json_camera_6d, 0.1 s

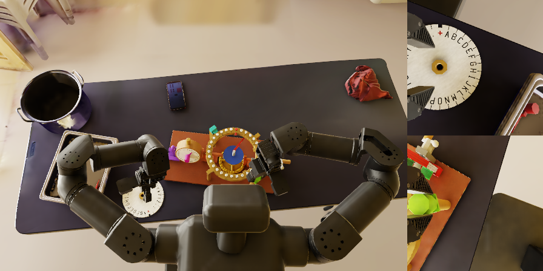R 213 166 1224, 3 39 92, -93 35 -12, 31. L -253 234 1291, -22 47 86, -38 -85 36, 61. Camera 1351, -2 -39 -92
{"right": {"position": [0.213, 0.166, 1.224], "rotation": [0.372, 0.851, -0.370, -0.928, 0.353, -0.119], "gripper": 0.031}, "left": {"position": [-0.253, 0.234, 1.291], "rotation": [-0.897, 0.250, -0.366, -0.384, -0.848, 0.364], "gripper": 0.061}}

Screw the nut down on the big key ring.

{"right": {"position": [0.213, 0.165, 1.224], "rotation": [0.346, 0.861, -0.372, -0.938, 0.328, -0.114], "gripper": 0.000}, "left": {"position": [-0.253, 0.234, 1.291], "rotation": [-0.897, 0.249, -0.366, -0.384, -0.849, 0.363], "gripper": 0.061}}
